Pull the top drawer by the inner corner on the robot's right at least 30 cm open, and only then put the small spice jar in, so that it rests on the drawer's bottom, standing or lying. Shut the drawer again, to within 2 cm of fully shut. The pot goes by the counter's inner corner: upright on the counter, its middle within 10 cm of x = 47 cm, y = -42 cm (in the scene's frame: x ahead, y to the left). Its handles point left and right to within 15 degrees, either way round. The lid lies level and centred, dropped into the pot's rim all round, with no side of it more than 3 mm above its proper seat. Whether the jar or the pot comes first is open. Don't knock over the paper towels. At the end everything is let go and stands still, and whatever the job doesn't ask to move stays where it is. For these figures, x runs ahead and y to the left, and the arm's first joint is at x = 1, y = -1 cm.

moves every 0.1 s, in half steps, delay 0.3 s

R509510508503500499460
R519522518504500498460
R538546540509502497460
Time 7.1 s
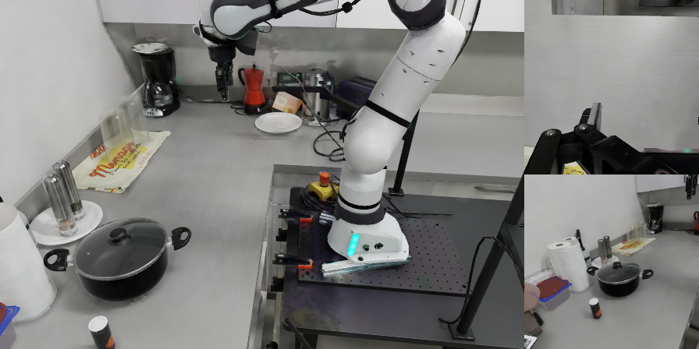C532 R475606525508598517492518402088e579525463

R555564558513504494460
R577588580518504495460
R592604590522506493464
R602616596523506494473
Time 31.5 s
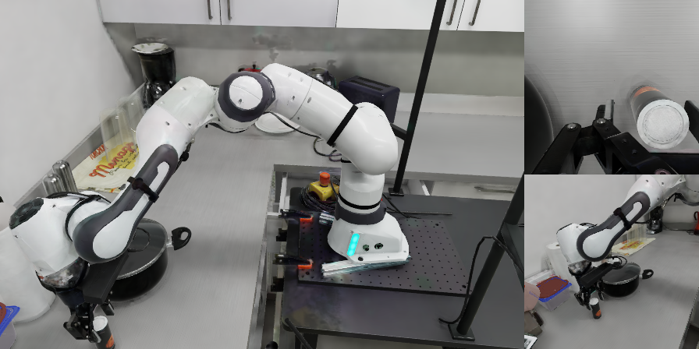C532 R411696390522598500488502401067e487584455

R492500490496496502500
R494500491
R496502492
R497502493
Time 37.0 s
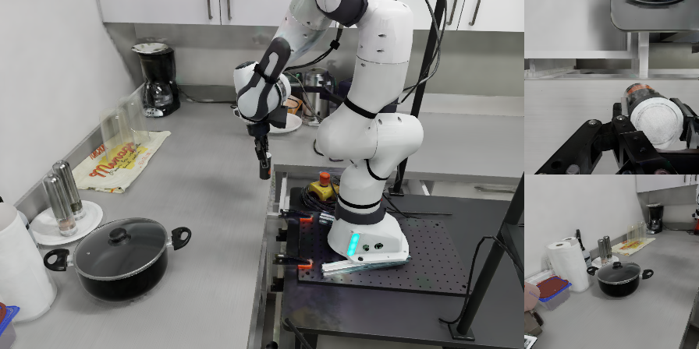C532 R509674543520598499488501401041e553528480

R598608616
R573642578
R552666549
R530678520
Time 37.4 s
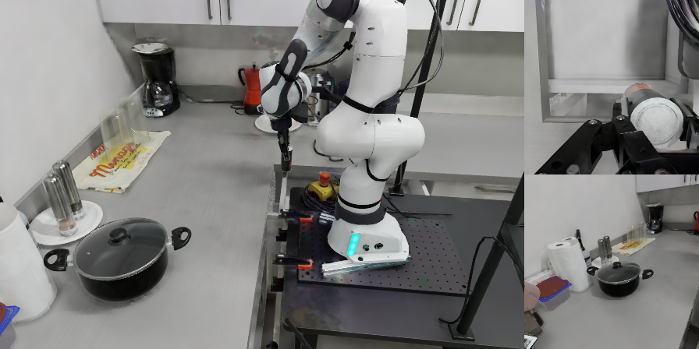C532 R530684566521598499489502401041e558535499

R517682504
R509680497
R508676496
R507666497e460626589
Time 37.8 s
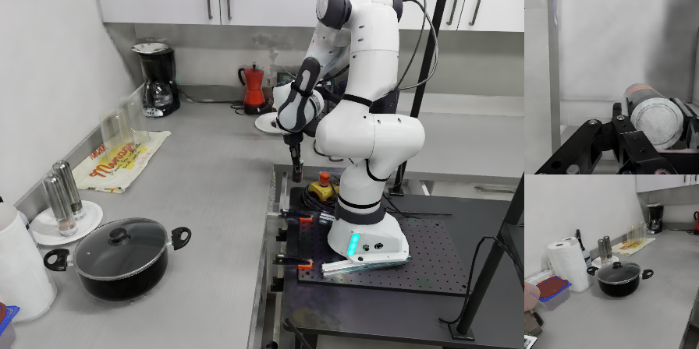C532 R537704571521598498490500400041e560546516

R507656497e459626576
R504630498
R501606498
R499578497
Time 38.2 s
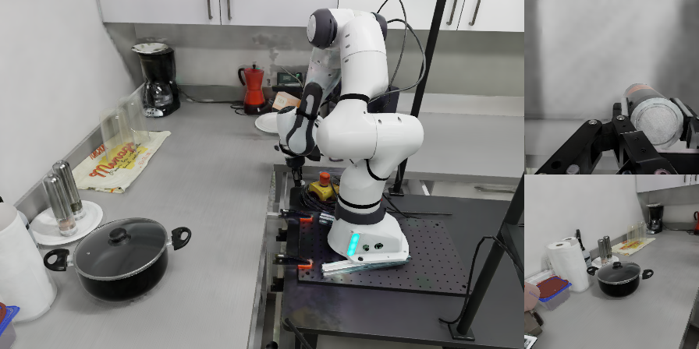C532 R540730570521598497490499401041e556565530

R499560497
R498538496
R494522494
R491510492
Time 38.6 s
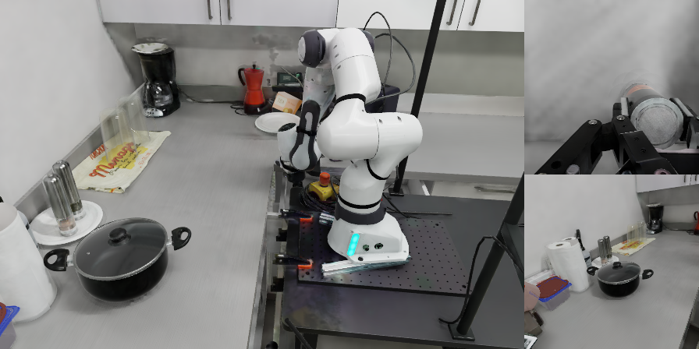C532 R541742570521598497490499400041e553574535

R492504490
R492504487
R494504487
R496502488
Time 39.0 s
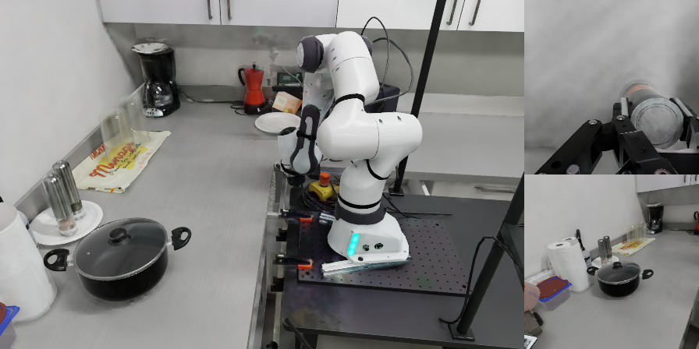C532 R541744571521598498490500400041e553578537

R498502489
R498502489
R498502489
R498502489
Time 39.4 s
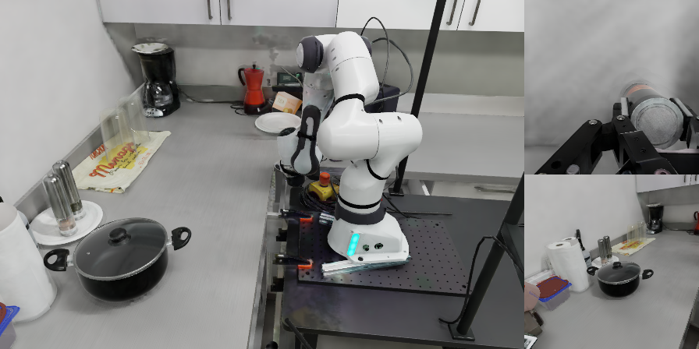C532 R541744571521598498490500400041e553578537

R498502489
R498502489
R499502490
R499502490
R499502490
R499502490
R499502490499502502516
R499500490499502502516
R499500490499500502516
R502498494500500500510
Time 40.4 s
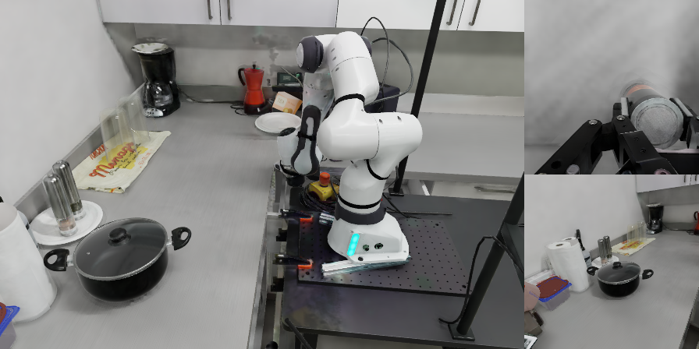C532 R541744571521598498490501401044e553578537

R498476503
R494456508
R484414509500500500500
R475374505496500502500
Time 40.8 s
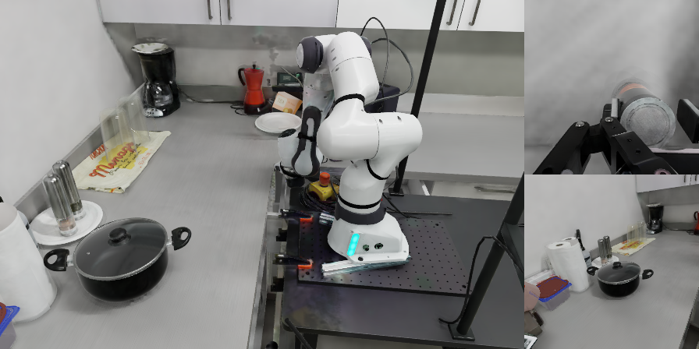C532 R540745568520598497489500401057e553577536

R466332497489500509500
R463302490483500515500
R454300460478498514500
R446310433479496510500
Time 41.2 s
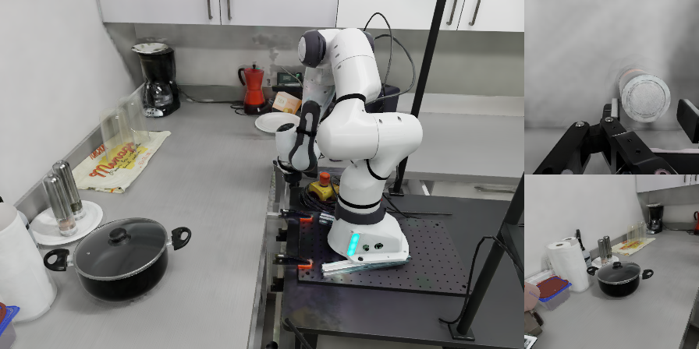C532 R534735570517599497488499401057e556569533

R433352388482494498500
R423388355488492489500
R440428323493492481500
R463452310498496474500
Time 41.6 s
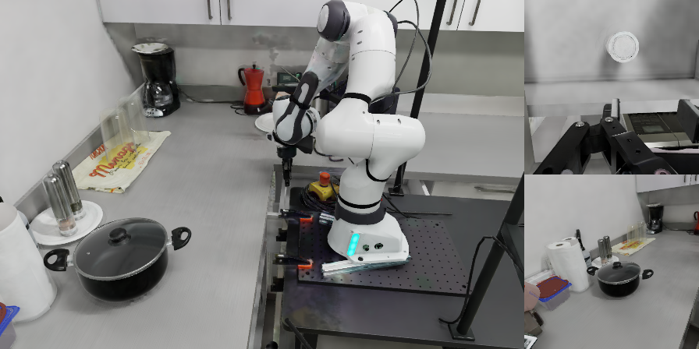C532 R523709566508599489487490401057e563553523

R488466319502498472500
R504472339505498474500
R514474385507498478500
R517476420508498481500
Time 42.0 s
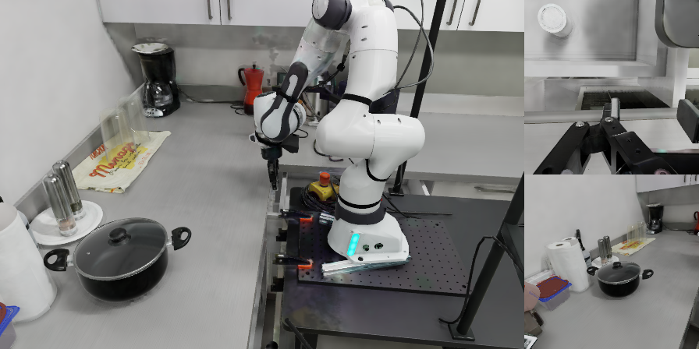C532 R512703539516598485490487401057e556543513

R517478463506498487500
R515480488506498492500
R514482504504500493500
R513484509504500493500
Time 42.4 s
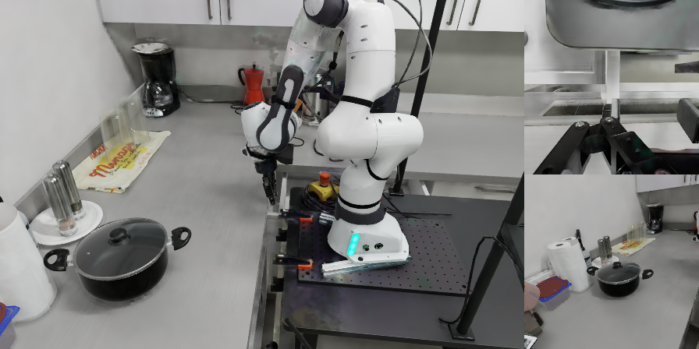C532 R512702521524596487489489401057e550539506

R512484508503498495500
R512486508503498495500
R510486507
R507490504
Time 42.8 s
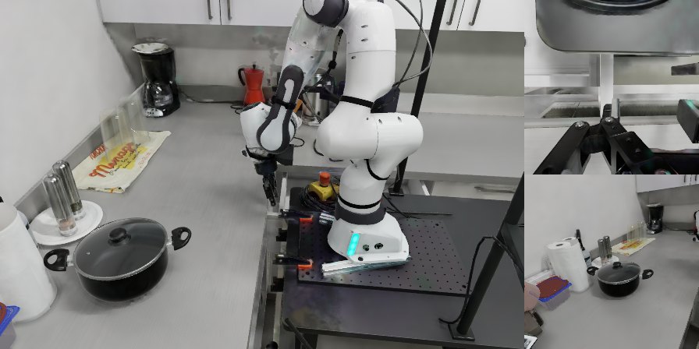C532 R512701522525596488489490401057e550538504

R504494501
hold
hold
hold
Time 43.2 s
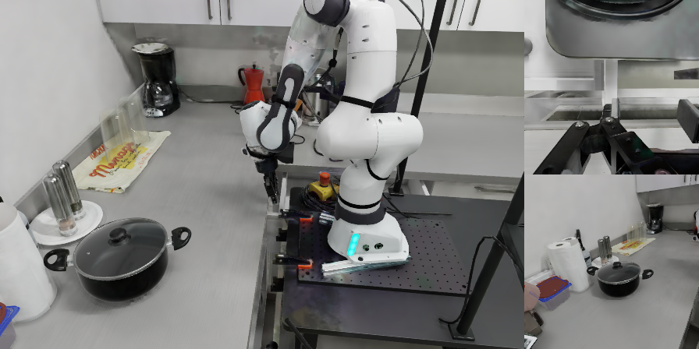C532 R513700522527596489489492401057e550537503

hold
hold
R499518497502500501460
R501532496504500501460
R503558492506502502460
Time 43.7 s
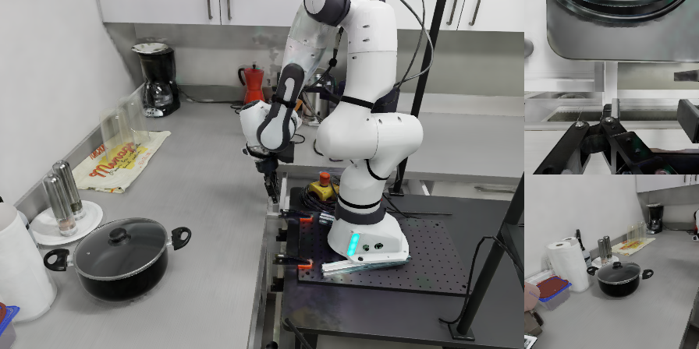C532 R514699522527596490490492401056e550537503

R502582487507502504460
R504600486506504506466
R507608486504504505475
R510610492501504503484
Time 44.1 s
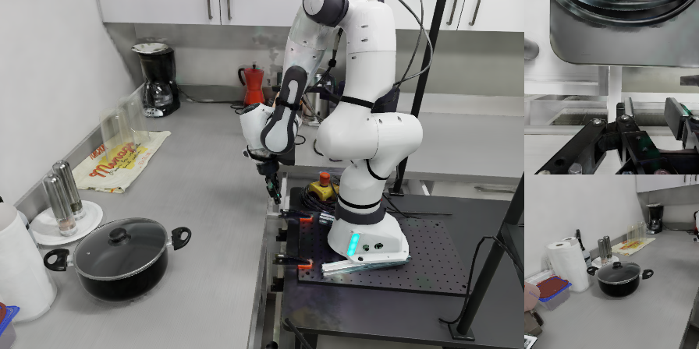C532 R516705522527596495491497400021e548541506

R510610499498504503494
R507598504
R506588506
R501564513
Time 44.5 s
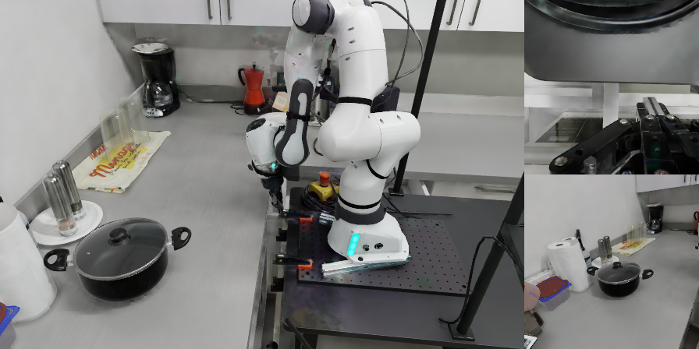C532 R519715520527596497491499400001e544547514

R497544522
R495530540507500500500
R498522554514500500500
R504518577523500498500
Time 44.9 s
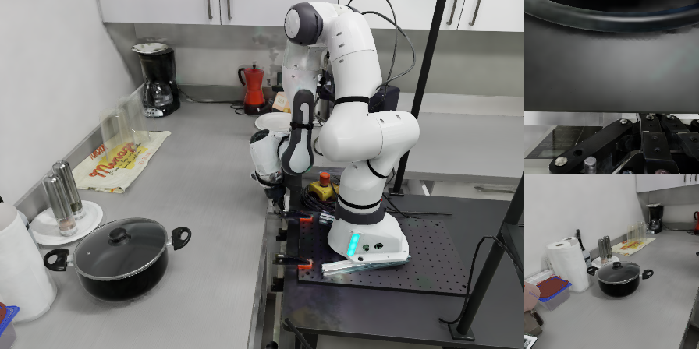C532 R521724521526596495489498401001e541554519

R506518603530500498500
R509516631527500496500
R514516653522502496500
R523518664517502492500
